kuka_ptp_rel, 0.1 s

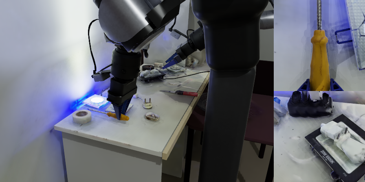R joints 48 -22 14 -142 -7 30 -88, 241 -214 99, 80 14 -59, 16 -99 -1, 103. L joints -36 66 -62 -126 42 70 25, 263 208 30, 20 -6 -98, -14 -99 3, 23. Camera -98 907 444, 37 -85 -38, -92 -40 0

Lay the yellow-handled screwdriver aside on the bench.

L: PTP_REL {A1 0.07, A2 -0.10, A3 -0.02, A4 0.15, A5 -0.06, A6 -0.03, A7 0.04}
L: GRIP(0.0)
